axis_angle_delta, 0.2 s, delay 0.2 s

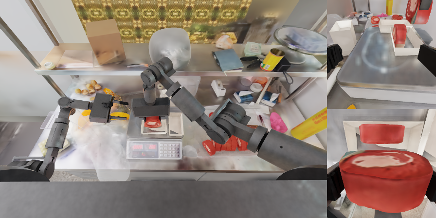R 439 53 214, 0 0 -100, 4 -100 0, 67. L 522 215 194, 4 -95 -31, -100 -4 0, 96. Base. Camera 62 1 851, 58 0 -81, -1 -100 0

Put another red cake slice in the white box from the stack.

right position: 0.1 0.0 -2.6; rotation: 0.50 -0.28 -0.82 0.5; gripper: 6.5
left position: 0.0 0.0 0.0
